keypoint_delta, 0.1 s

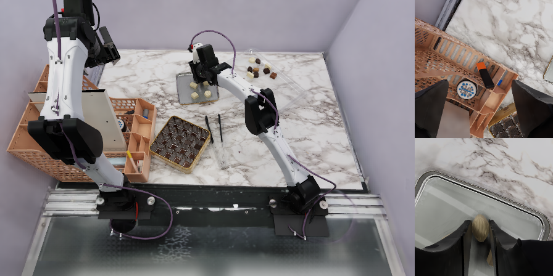R -45 811 774, -43 59 68, 84 0 54, 21. L -352 546 568, -32 77 55, 87 0 50, 86. Camera 839, 0 88 48, 100 0 0

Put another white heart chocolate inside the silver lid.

R499496499518500512482501489 L500500500504500502496500498
